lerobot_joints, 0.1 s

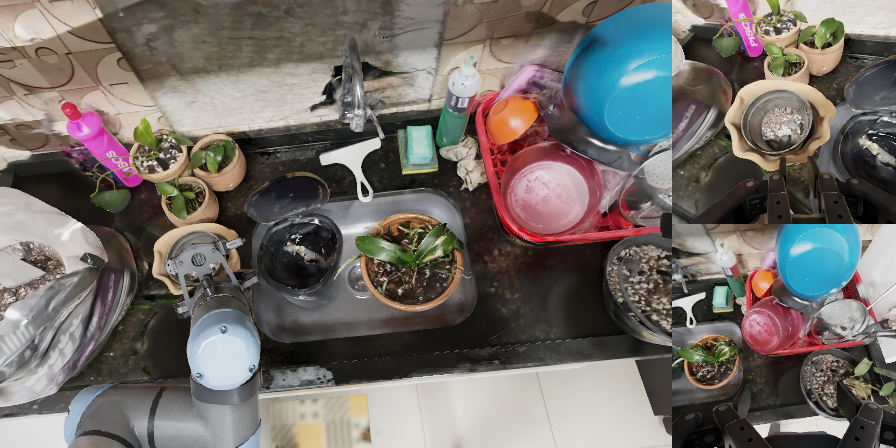R joints -73 -54 -113 -78 81 15, 373 -373 414, 45 -3 -89, 0 -100 3, 87. L joints -89 -69 -149 -20 110 -18, 373 269 173, 50 35 -79, 44 -89 -12, 25. Camera 154 6 895, 41 7 -91, 3 -100 -7
{"right_j1.pos": -72.7, "right_j2.pos": -54.1, "right_j3.pos": -112.8, "right_j4.pos": -78.0, "right_j5.pos": 81.1, "right_j6.pos": 14.7, "right_grip.pos": 100, "left_j1.pos": -89.2, "left_j2.pos": -68.6, "left_j3.pos": -149.4, "left_j4.pos": -20.0, "left_j5.pos": 110.4, "left_j6.pos": -18.0, "left_grip.pos": 29}

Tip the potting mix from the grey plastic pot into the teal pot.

{"right_j1.pos": -72.7, "right_j2.pos": -54.1, "right_j3.pos": -112.8, "right_j4.pos": -78.0, "right_j5.pos": 81.1, "right_j6.pos": 14.7, "right_grip.pos": 100, "left_j1.pos": -85.6, "left_j2.pos": -70.9, "left_j3.pos": -148.1, "left_j4.pos": -17.5, "left_j5.pos": 106.1, "left_j6.pos": -12.0, "left_grip.pos": 29}
